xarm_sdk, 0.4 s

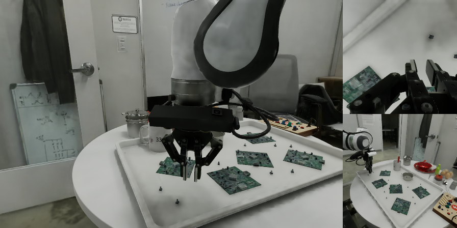R 459 264 61, 3 0 -100, 70 72 2, 18. Camera 129 497 305, 84 -47 -25, -49 -87 -2
arm.set_servo_cartesian([458.8, 264.3, 60.8, 179.1, 1.2, 135.8])
arm.set_gripper_position(177)

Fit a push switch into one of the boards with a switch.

arm.set_servo_cartesian([455.9, 295.5, 56.5, 180.5, -0.2, 122.5])
arm.set_gripper_position(169)
